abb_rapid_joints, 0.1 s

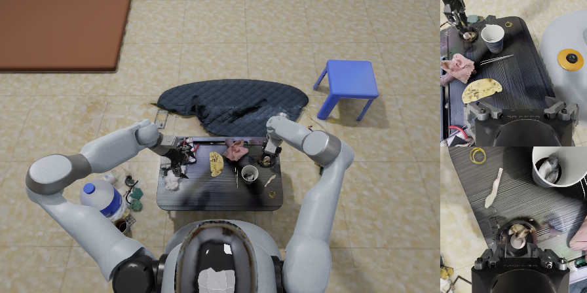R joints 31 71 -121 63 5 31 -33, 562 -239 297, 0 -1 -100, 37 93 -1, 37. L joints 137 43 -77 -93 -50 3 53, 438 128 447, -12 -49 -86, -97 25 0, 96. Camera -16 -11 1585, 44 1 -90, 1 -100 -1
T_ROB_R: MoveAbsJ [31.1,70.7,-121.4,62.8,4.7,31.1,-33.0], vmax, fine, tool0;
T_ROB_R: g_MoveTo 37.4;
T_ROB_L: MoveAbsJ [136.8,42.8,-77.2,-92.9,-50.0,3.0,52.9], vmax, fine, tool0;
T_ROB_L: g_MoveTo 96.1;

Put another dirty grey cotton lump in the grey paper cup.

T_ROB_R: MoveAbsJ [30.2,69.9,-119.3,61.8,7.2,29.8,-35.7], vmax, fine, tool0;
T_ROB_R: g_MoveTo 41.6;
T_ROB_L: g_MoveTo 97.2;
